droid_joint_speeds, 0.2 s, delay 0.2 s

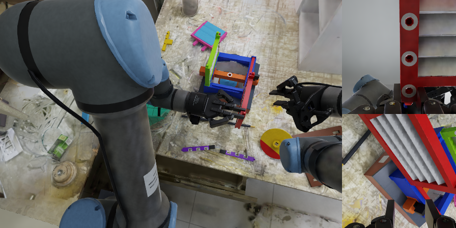R joints -75 -103 -142 7 115 -115, 468 -158 222, 36 53 -77, 56 53 63, 33. L joints -79 -124 -119 -126 16 8, 394 -59 224, -8 -100 5, 100 -8 0, 17. Camera 91 7 885, 36 21 -91, 23 -96 -13

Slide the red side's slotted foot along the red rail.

[0.00, 0.00, 0.00, 0.00, 0.00, 0.00, 0.63, -0.01, -0.01, 0.02, -0.02, 0.00, 0.00, 1.00]
